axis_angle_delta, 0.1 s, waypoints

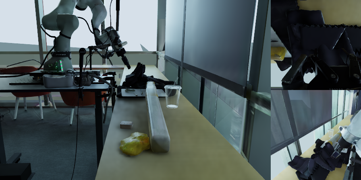R 460 196 158, 47 0 -89, -1 100 -1, 61. Camera 512 -1566 365, 0 98 -22, 100 0 0

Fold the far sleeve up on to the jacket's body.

position: -0.5 1.2 4.5; rotation: 0.33 0.91 -0.24 0.8; gripper: 7.6
